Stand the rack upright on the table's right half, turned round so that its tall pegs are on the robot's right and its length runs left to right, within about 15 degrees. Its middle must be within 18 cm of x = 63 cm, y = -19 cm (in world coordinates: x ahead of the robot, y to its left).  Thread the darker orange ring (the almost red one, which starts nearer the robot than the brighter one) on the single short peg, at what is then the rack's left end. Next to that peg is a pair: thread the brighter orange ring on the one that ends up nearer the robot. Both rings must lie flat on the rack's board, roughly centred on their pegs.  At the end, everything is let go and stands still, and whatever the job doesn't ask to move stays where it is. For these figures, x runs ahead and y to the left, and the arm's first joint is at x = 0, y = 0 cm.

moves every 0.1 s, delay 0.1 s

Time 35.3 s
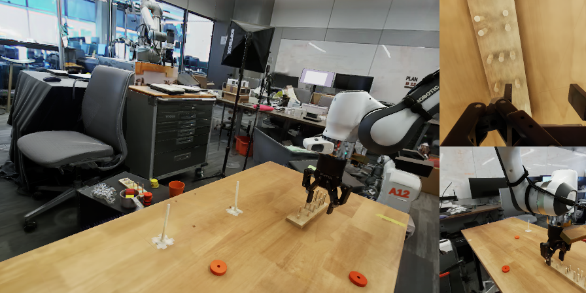C518 R590592409500600498556498417063e662449360

R509493447502513499500
R508493447502514499500
R509493449503514500500
R509494449503514500500
R510495450503514500500
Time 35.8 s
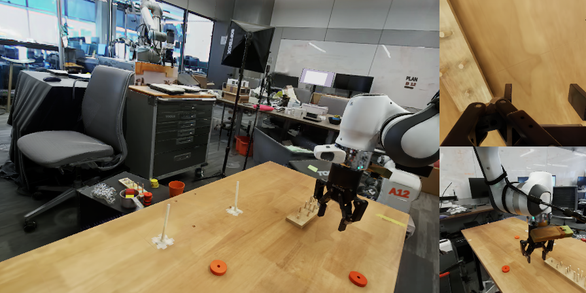C518 R590592388500600497539497408063e659442352

R511497451503514499500
R511498452503514499500
R510499456503513500500
R509499461503511500500
R509499468503510500500
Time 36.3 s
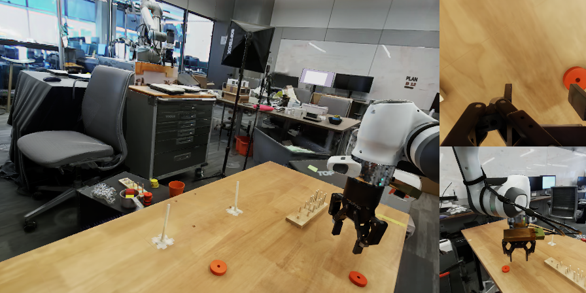C518 R592594370501600497524497403063e655437345

R508499475504508500500
R507499481504507500500
R505498485504506501500
R505498488503505501500
R505498490503504501500
